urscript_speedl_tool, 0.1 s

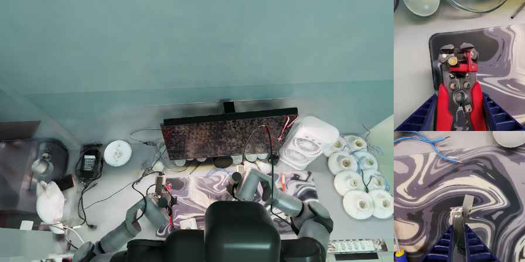R 174 1198 216, -1 99 14, 100 1 -4, 16. L -174 1197 199, 2 93 37, 100 0 -4, 63. Camera 1274, -2 91 41, 100 2 0

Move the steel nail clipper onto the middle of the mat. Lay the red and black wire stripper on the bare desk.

speedl(in_tool([0.013, -0.210, 0.074, -0.01, 0.00, -0.12]), a=5) # right
rq_move(255) # right
speedl(in_tool([-0.110, -0.250, -0.031, 0.04, 0.02, -0.05]), a=5) # left
rq_move(203) # left
